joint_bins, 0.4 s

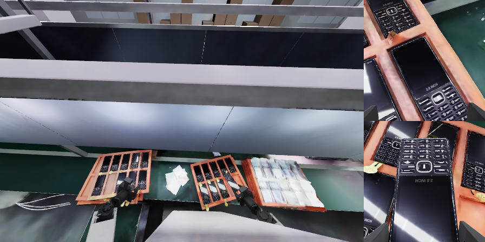R joints 46 -30 1 99 -5 2 8, 250 -344 125, 73 23 -64, 44 -88 19, 55. L joints -44 3 24 -111 -12 15 41, 253 371 198, 66 -22 -71, -35 -93 -4, 69. Torso joints -30. Base. Camera 162 60 1005, 62 0 -78, 2 -100 1

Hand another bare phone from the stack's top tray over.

131 140 117 120 123 132 111 143 132 114 146 131 138 138 112 199 128 128 128 128
